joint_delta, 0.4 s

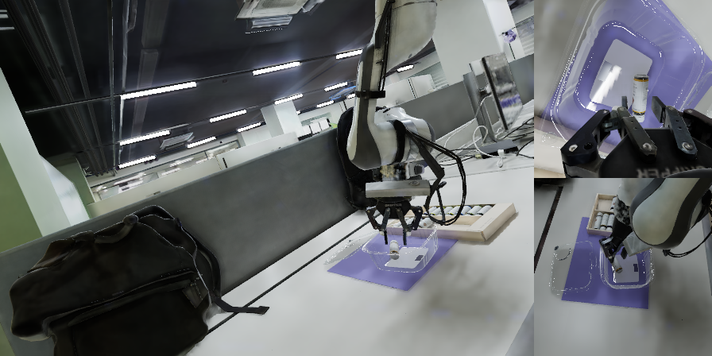R joints -16 33 14 -132 29 174 23, 552 -25 43, 20 15 -97, 82 52 25, 37. Camera 70 572 362, 85 -52 -5, -50 -79 -37

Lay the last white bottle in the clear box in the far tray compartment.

R498506504498509521494499
